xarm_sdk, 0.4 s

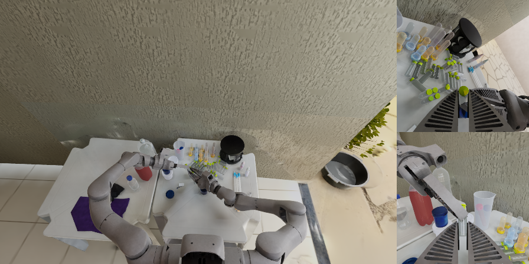R 544 98 179, 63 73 -26, 74 -67 -5, 16. L 561 123 195, 18 -82 -54, -44 -56 70, 17. Camera -72 -3 1317, 64 4 -76, 4 -100 -2
right.set_servo_cartesian([544.1, 98.2, 179.0, -168.1, -74.6, 36.7])
right.set_gripper_position(114)
left.set_servo_cartesian([560.7, 123.2, 194.8, 127.9, -27.5, -7.7])
left.set_gripper_position(122)

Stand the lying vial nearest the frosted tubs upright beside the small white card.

right.set_servo_cartesian([544.1, 98.2, 178.9, -168.0, -74.6, 36.7])
right.set_gripper_position(237)
left.set_servo_cartesian([560.3, 122.2, 195.9, 127.9, -27.5, -7.7])
left.set_gripper_position(96)
